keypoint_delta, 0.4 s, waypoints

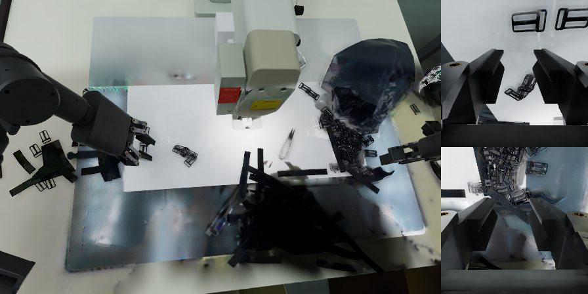R 462 511 135, -1 100 3, 100 1 6, 33. L -129 593 167, 34 94 -3, 9 0 100, 29. Camera 640, 9 95 29, 100 -9 0

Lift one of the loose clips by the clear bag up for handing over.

R500498501496500500505500501 L523470475525492491511492481
